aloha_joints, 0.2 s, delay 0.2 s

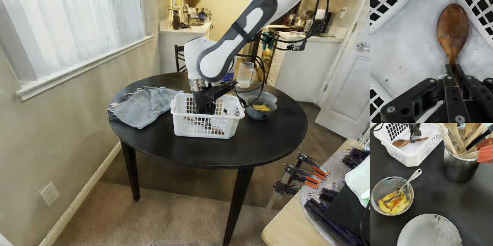R joints 4 32 16 -113 -13 131 20, 521 175 20, -21 -11 -97, -18 98 -7, 8. Camera 67 640 449, 67 -50 -55, -59 -80 2
[0.074, 0.565, 0.272, -1.974, -0.231, 2.287, 0.341, 0.09]

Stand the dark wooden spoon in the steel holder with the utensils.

[0.047, 0.463, 0.306, -2.008, -0.238, 2.222, 0.231, 0.00]
